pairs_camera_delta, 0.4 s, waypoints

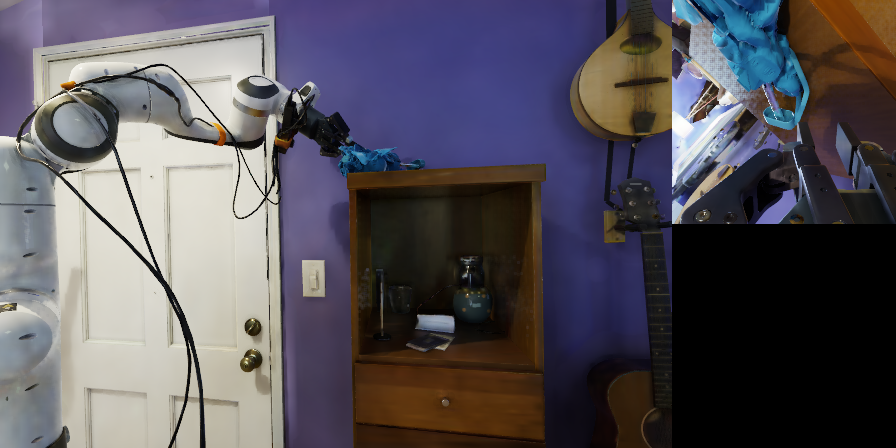R 44 -192 855, 80 57 -18, -24 59 77, 24. Camera -97, -2 -100 -1

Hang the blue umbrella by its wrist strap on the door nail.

position x=+63 y=+17 z=-9 rotation rx=+0.9 ry=+2.3 rz=-3.8 grip=-1
